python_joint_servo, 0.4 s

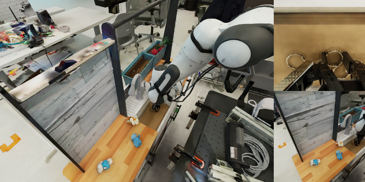R joints -7 76 -7 -85 12 159 -26, 580 -149 33, -6 -3 -100, -11 99 -2, 34. Camera 346 403 800, 42 -56 -71, -80 -60 0
arm.servo_j([-0.119, 1.333, -0.118, -1.491, 0.210, 2.774, -0.454])
arm.gripper.move(0.034)

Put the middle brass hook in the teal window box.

arm.servo_j([-0.198, 0.994, -0.044, -1.860, 0.203, 2.911, -0.610])
arm.gripper.move(0.000)
